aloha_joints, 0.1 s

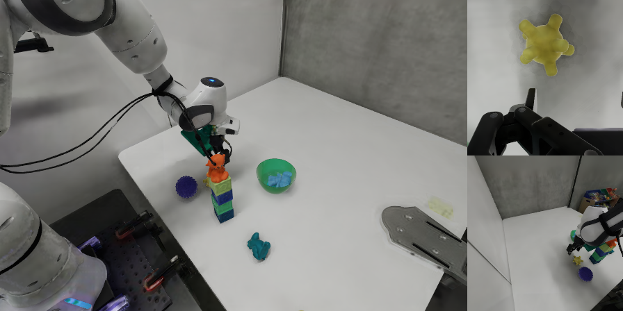R joints 21 37 -6 -122 23 156 -1, 539 154 97, -2 10 -99, 3 99 10, 86. Camera 180 -409 733, 46 57 -68, 75 -66 -5
[0.374, 0.638, -0.096, -2.121, 0.406, 2.722, -0.026, 0.98]

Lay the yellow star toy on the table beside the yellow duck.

[0.455, 0.592, -0.158, -2.235, 0.380, 2.793, 0.068, 0.98]
